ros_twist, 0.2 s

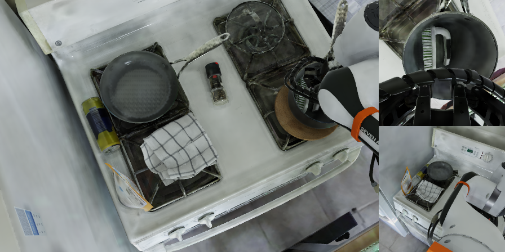R 505 -61 165, -2 0 -100, -64 -77 1, 27. Camera 352 383 1108, 23 -12 -96, -47 -88 0

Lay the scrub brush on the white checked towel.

twist: {linear: {x: -0.003, y: -0.048, z: -0.080}, angular: {x: 0.00, y: 0.00, z: 0.08}}
gripper: {position: 0.027}
